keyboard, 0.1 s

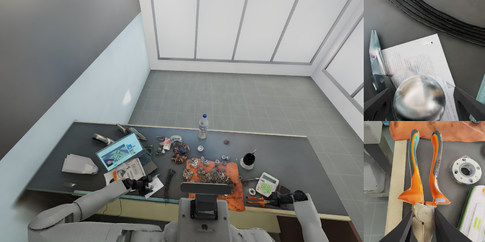R 579 1206 343, -70 71 8, 10 -1 99, 25. L -245 1218 456, 60 77 23, 37 0 -93, 76. Camera 1247, -1 74 68, 100 1 0

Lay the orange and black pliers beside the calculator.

R> d1 f2 x25 L> x1
